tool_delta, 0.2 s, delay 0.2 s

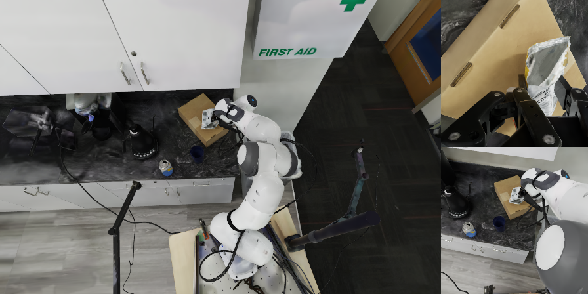R -31 1198 766, -55 82 17, -83 -56 4, 37. Camera 1356, 0 90 44, 100 0 0

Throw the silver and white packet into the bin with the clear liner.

R525447442511504499464
